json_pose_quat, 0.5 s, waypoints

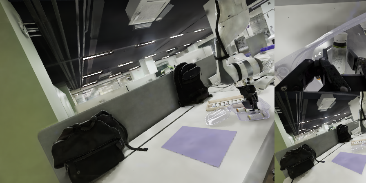R 339 -242 18, -1 0 -100, 7 100 0, 35. Camera 53 587 430, 88 -47 -6, -45 -80 -39
{"arm": {"position": [0.339, -0.242, 0.018], "rotation": [0.006, -0.035, -0.999, 0.001], "gripper": 0.035}}

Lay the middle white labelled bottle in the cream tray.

{"arm": {"position": [0.341, -0.239, 0.019], "rotation": [0.001, -0.034, -0.999, 0.002]}}
